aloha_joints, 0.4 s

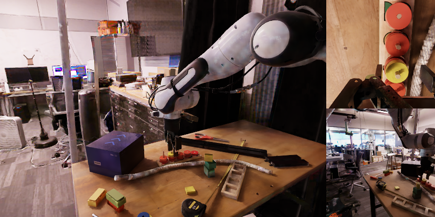R joints -9 37 1 -91 -1 127 -76, 686 -90 53, -3 1 -100, -93 37 3, 55. Camera 133 471 469, 71 -66 -26, -68 -73 -3
[-0.151, 0.654, 0.021, -1.585, -0.020, 2.218, -1.327, 0.68]

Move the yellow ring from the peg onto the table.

[-0.153, 0.662, 0.022, -1.594, -0.018, 2.257, -1.329, 0.68]
